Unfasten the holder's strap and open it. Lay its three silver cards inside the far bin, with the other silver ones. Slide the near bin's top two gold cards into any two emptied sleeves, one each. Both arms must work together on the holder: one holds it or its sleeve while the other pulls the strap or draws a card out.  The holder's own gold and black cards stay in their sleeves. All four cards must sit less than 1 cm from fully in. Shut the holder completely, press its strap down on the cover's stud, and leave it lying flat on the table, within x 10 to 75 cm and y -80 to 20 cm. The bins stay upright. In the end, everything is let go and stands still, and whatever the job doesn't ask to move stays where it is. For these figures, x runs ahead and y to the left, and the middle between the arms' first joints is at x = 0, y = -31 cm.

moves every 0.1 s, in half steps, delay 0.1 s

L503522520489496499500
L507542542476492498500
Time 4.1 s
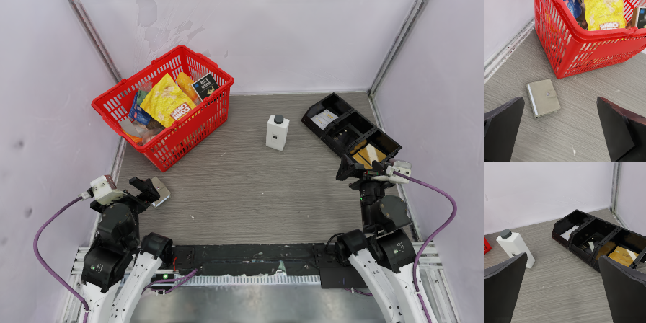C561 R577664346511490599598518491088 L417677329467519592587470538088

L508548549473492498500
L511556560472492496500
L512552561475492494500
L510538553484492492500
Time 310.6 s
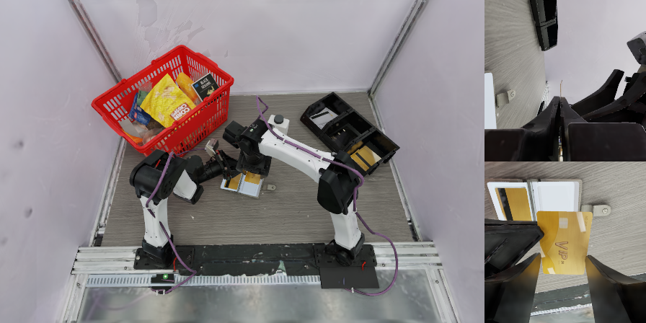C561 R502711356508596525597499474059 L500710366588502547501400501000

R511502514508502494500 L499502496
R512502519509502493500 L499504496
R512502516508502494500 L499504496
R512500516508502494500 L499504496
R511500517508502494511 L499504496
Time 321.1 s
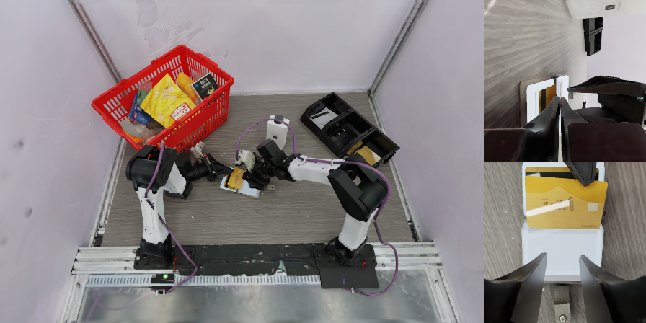C561 R500734358434573518525498597040 L484731372585521549526404496000

R518518491497502490500 L505494496
R517518492497502490500 L505494496
R517518492497502490500 L503494498
R518518491497502490500 L503494498
R518518491497502490500 L503494498
R517518492497502490500 L503494498
R518518491497502490500 L503494498
R517518492497502490500 L503494498
R517518492497502490500 L503494498
R518518491497502490500 L503494498
R518518491497502490500 L503496498
R517518492497502490500 L503496498
R517518492497502490500 L499494498
R517518492497502490500 L494494499
R517518492497502490500 L487496500
R518518491497502490500 L484494499
R518518491497502490500 L486494501
R518518491497502490500 L487494500
R518518491497502490500 L490494497
R518518491497502490500 L492494496
R517518492497502490500 L495492496
R517518492495502491500 L498492497
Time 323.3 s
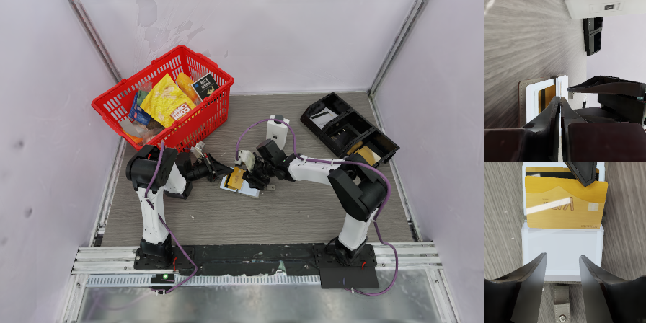C561 R500734358434573518524498597040 L484731372585521549526404496000

R518518491497502490500 L496494498
R518518491497502490500 L494494499
R518518491497502490500 L493494501
R518518491497502490500 L494494499
R518518491497502490500 L496494498
R517518492497502490500 L498494497
R518518491497502490500 L497496500
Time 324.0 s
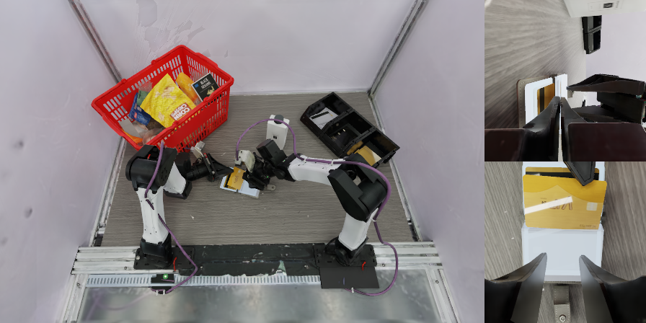C561 R500734358434573518524498597040 L484731371586520547526403495000

R518518491495502491500
R518518491497502490500
R518518491497502490500
R518518491495502491500
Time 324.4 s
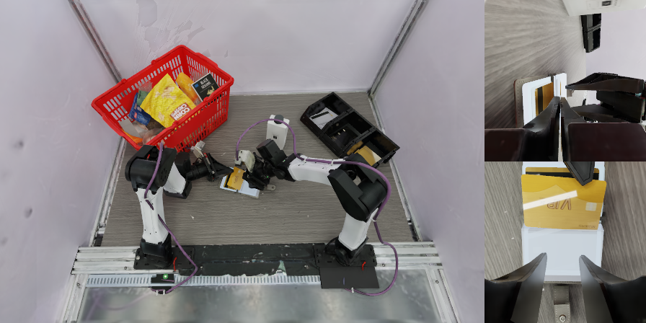C561 R500734358434573518524498597040 L484730371586520547526404494000

R518518491497502490500
R518518491497502490500 L501500502
R518518491497502490500 L506500501
R518518491497502490500 L508500501
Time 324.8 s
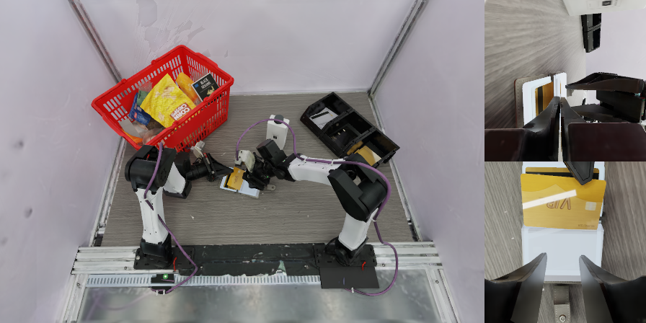C561 R500734358434573518524498597040 L483730371586520547526404495000

R518518491497502490500 L510500500
R518518491495502491500 L510502500
R518518491497502490500 L511502501499494498500
R518518491497502490500 L514502499499492496500
R518518491497502490500 L516502498499490496500
R518518491497502490500 L516502498499490496500
R518518491497502490500 L516504498499492496500
R518518491495502491500 L513506500500494497500
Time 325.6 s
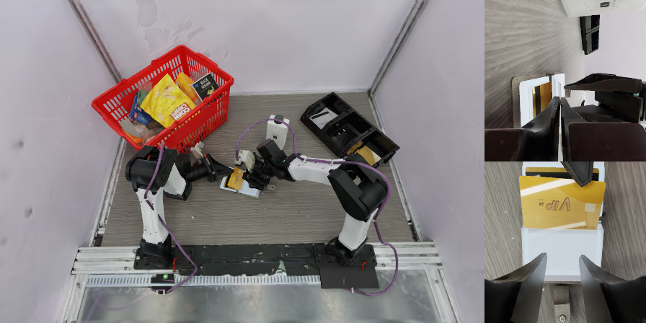C561 R500734358434573518524498597040 L484730371585519549525403495000

R518518491495502491500 L513508500
R518518491497502490500 L513508500
R518518491497502490500 L511508501
R518518491497502490500 L510508500
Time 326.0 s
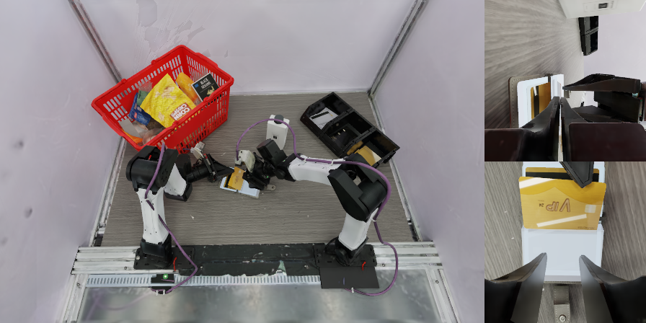C561 R500734358434573518524498597040 L485729371585518550524403495001

R518518491497502490500 L504508502
R518518491497502490500 L500506503
R518518491497502490500 L497504502
R518518491497502490500 L497504502
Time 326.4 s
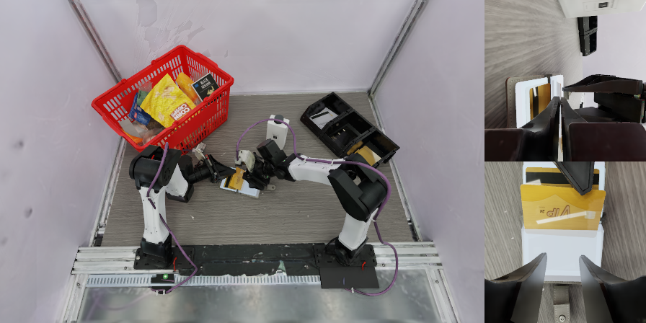C561 R500734358434573518524498597040 L486730370585518550523403495001

R518518491497502490500 L497504502
R518518491495502491500 L497504502
R518518491497502490500 L497504502
R518518491497502490500 L497504502
R518518491497502490500 L497504502
R518518491497502490500 L497504502
R518518491497502490500 L498504501
R518518491497502490500 L498504501
R518518491497502490500 L498504501
R518518491497502490500 L498504501
R518518491497502490500 L498504501
R518518491497502490500
R518518491497502490500
R518518491497502490500
R518518491497502490500 L502506499499498506500
R518518491497502490500 L503510498502496509500
R518518491497502490500 L506512495501496512500
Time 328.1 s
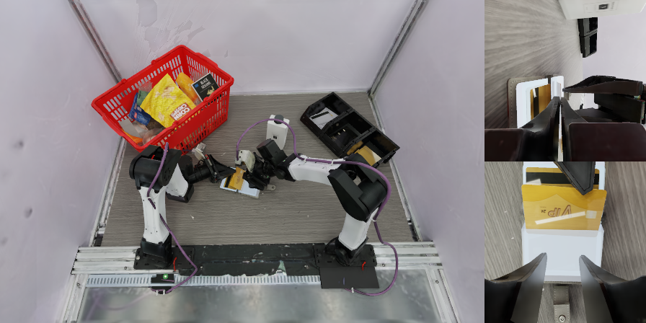C561 R500734358433573518524498597040 L486730371584518551524403495001

R518518491497502490500 L509512493503498513500
R518518491497502490500 L511508491503498513500
R518518491497502490500 L514508492501500512500
R517518492495502491500 L515508491501500512500
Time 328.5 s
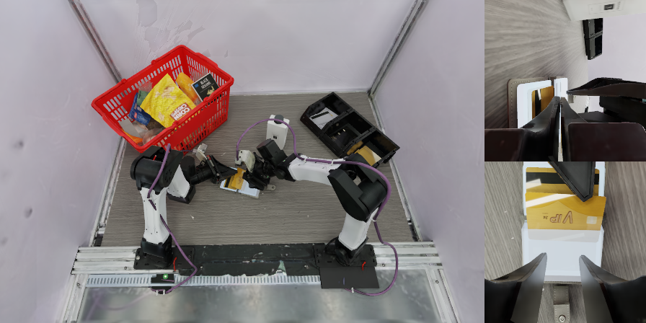C561 R500734358433573518524498597040 L487731371582521553528404494000

R515518491495502491500 L517506489500502510500
R515518491495502491500 L516506488499502508500
R515518491495502491500 L511506489498502507500
R514518489495502491500 L509506488496504505500
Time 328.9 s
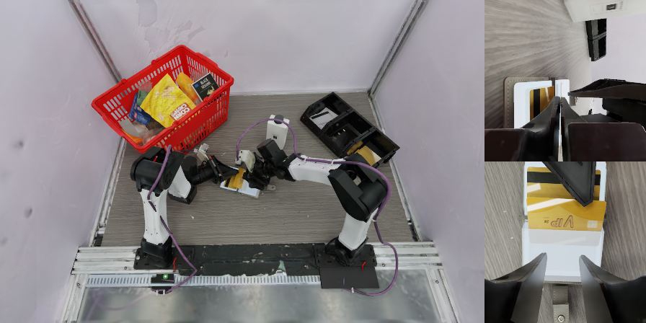C561 R500734358434573518524498597040 L488732371581522555531405493000

R514518489495502491500 L509506488496504505500
R514518489495502491500 L510506487496504505500
R514518489495502491500 L509506488498504504500
R514518489495502491500 L509506488498504504500
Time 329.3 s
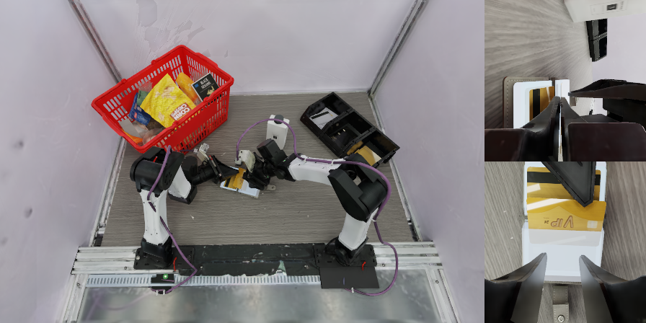C561 R500734358434573518524498597040 L489731371580523555532405493000

R514518489495502491500 L509506488497504502500
R514518489495502491500 L509506488497504502500
R514518489495502491500 L509506488497504502500
R514518489495502491500 L507508489497504502507
R514518489495502491500 L504508489497504502500
R514518489495502491500 L504510489497506502500
R514518489495502491500 L503510490497506502500
R514518489495502491500 L503510490497506502500
R514518489495502491500 L503510490497506502500
R514518489495502491500 L509510488498506504500
R514518489495502491500 L513510487496506505500
R514518489495502491500 L519510488498504507500
R514518489495502491500 L521508488498504507500
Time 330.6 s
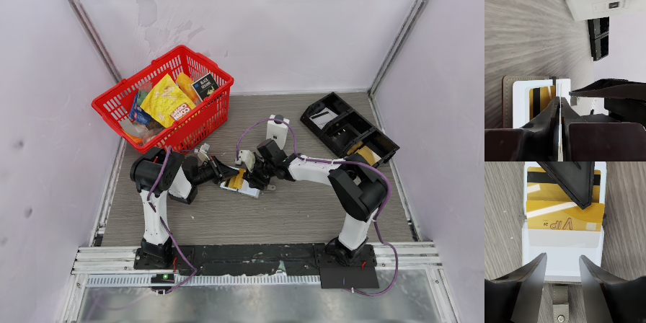C561 R500734358434573518524498597040 L490733370581525554533406494001

R514518489495502491500 L515504493
R514518489495502491500 L507500499
R514518489495502491500
R514518489495502491500
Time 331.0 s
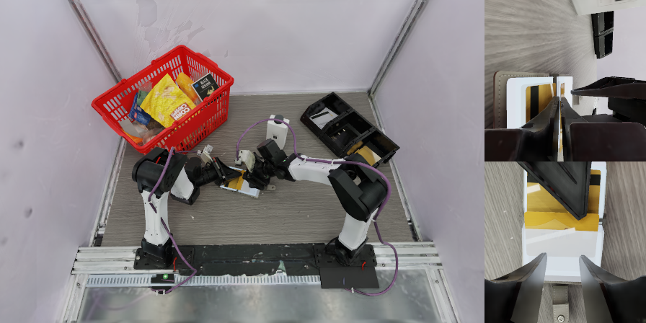C561 R500734358434573518524498597040 L491733369580526553534406494001

R514518489495502491500
R514518489495502491500
R514518489495502491500
R514518489495502491500
R514518489495502491500
